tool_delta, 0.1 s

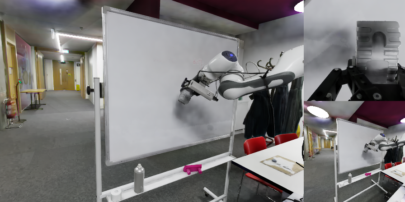R 210 77 942, -36 55 76, -87 -48 -7, 56. Camera 652, 1 14 99, 100 -4 0

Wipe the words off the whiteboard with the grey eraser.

R587477597513526527460
